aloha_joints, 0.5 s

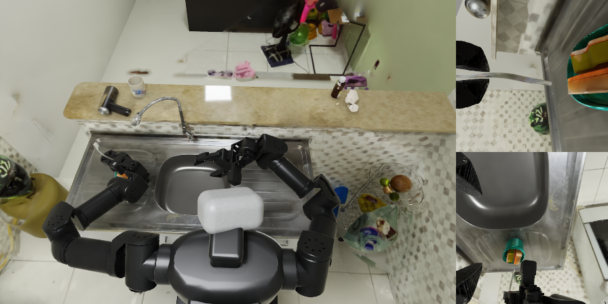R joints -60 -24 55 -91 18 -34 64, 432 124 324, 0 76 -65, 6 65 76, 92. L joints -40 76 -59 -109 -88 21 -87, 504 568 304, 48 80 -36, -87 50 -6, 9. Camera -172 -10 1349, 57 2 -82, 4 -100 0
[-0.696, 1.323, -1.022, -1.911, -1.542, 0.369, -1.519, 0.09, -1.042, -0.423, 0.960, -1.591, 0.312, -0.587, 1.109, 1.00]

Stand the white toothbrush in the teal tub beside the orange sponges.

[-0.655, 1.238, -1.050, -1.826, -1.598, 0.448, -1.498, 0.00, -1.042, -0.423, 0.960, -1.591, 0.312, -0.587, 1.109, 1.00]
